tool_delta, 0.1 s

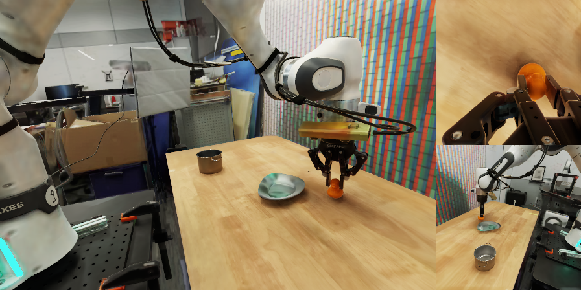R 276 291 549, 0 100 0, -78 0 62, 23. Camera 334, -3 28 96, 99 10 0

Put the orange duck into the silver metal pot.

R502509487500500500477
